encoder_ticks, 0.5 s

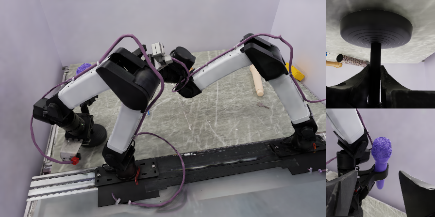R joints 67 128 87 68 -35 -19, 157 298 282, -25 89 38, 85 1 53, 72. L joints 61 69 33 -47 29 -105, 191 422 64, 47 -14 -87, 26 97 -1, 17. Camera -489 273 687, 75 -13 -65, -18 -98 -1
2814,3504,3037,2825,1650,1837,72,2748,2829,2422,1508,2374,848,17

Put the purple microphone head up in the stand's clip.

2799,3455,2985,2805,1664,1845,72,2749,2826,2424,1503,2376,849,50
